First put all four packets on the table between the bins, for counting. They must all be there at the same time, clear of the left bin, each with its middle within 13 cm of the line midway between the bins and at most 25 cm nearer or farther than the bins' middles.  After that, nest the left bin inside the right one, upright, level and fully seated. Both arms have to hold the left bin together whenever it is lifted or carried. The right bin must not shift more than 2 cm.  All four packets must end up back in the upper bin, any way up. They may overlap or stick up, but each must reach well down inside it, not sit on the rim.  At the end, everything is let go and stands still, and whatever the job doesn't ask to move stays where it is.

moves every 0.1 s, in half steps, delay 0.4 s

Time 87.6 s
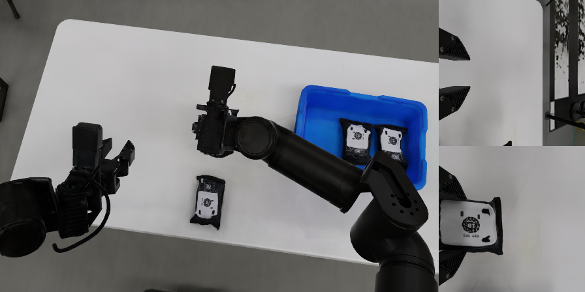C572 R507745341505594533599500486063e572674272 L451730326510571570599500486036e374654243

R498496502
R498496502
R498496502
hold
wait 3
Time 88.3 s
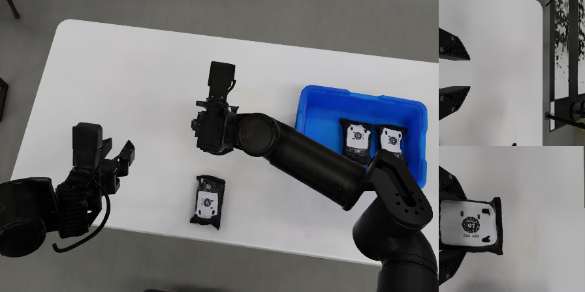C572 R506743342504594534599500486063e574673272 L451730326510571570599500486036e374654243

R527498501
R553498500
R596498504501502504490
R616498502501502506490
R635500503501504504490
R628500498499502506490
R630498499499502506490
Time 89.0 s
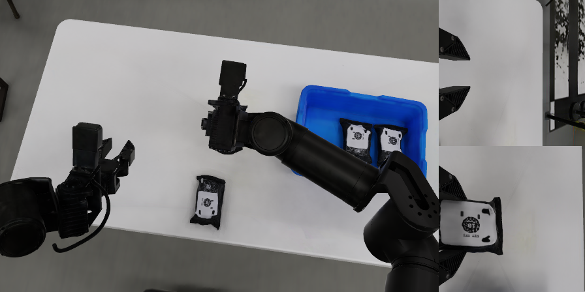C572 R516743342502594534599502487063e582672269 L451730326510571570599500486036e374654243

R633498501501502504490
R631500503503502504490
R633504505501504504490
R619540506
